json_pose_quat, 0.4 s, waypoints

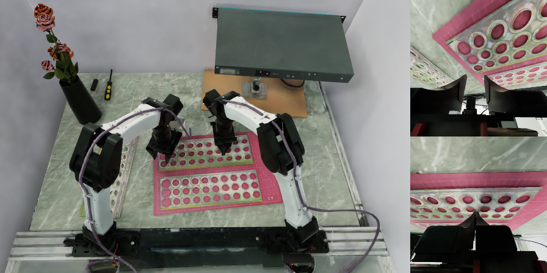R 331 -86 20, -1 -1 -100, 8 -100 1, 0. L 292 142 47, 2 0 -100, -37 -93 -1, 44. Camera -170 6 949, 52 -2 -85, -2 -100 1
{"right": {"position": [0.331, -0.086, 0.020], "rotation": [0.003, 0.999, 0.043, -0.005], "gripper": 0.000}, "left": {"position": [0.292, 0.142, 0.047], "rotation": [0.001, -0.982, 0.187, -0.012], "gripper": 0.044}}

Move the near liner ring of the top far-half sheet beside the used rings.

{"right": {"position": [0.329, -0.088, 0.017], "rotation": [0.003, 0.999, 0.045, -0.007]}, "left": {"position": [0.273, 0.142, 0.027], "rotation": [0.006, -0.985, 0.172, 0.009], "gripper": 0.045}}
